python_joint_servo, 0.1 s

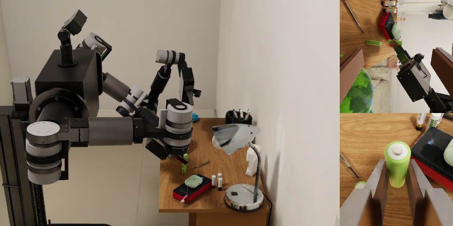R joints -4 100 0 -109 41 115 111, 423 -99 82, 76 -3 -65, -5 -100 -1, 13. L joints 40 83 -65 -110 -73 84 -75, 454 137 184, 12 -91 -39, 5 -39 92, 58. Camera 376 -1780 1083, 0 90 -43, 100 0 0
right.servo_j([-0.076, 1.750, -0.001, -1.904, 0.712, 2.001, 1.942])
right.gripper.move(0.013)
left.servo_j([0.693, 1.450, -1.139, -1.924, -1.278, 1.472, -1.310])
left.gripper.move(0.058)

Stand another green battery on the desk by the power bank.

right.servo_j([-0.126, 1.767, -0.057, -1.869, 0.679, 2.002, 1.974])
right.gripper.move(0.006)
left.servo_j([0.691, 1.446, -1.144, -1.925, -1.285, 1.475, -1.311])
